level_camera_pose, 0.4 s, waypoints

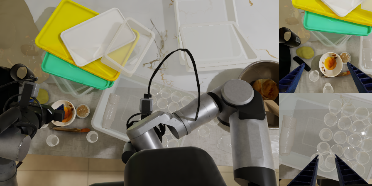R 24 964 115, 1 93 36, 100 1 -4, 40. L -316 894 181, 9 82 56, 98 1 -18, 103. Camera 1068, 0 97 23, 100 0 0
R506741279501593536600501496040 L421724295509582556598501482103

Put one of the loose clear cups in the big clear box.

R487744278494593537599500516038
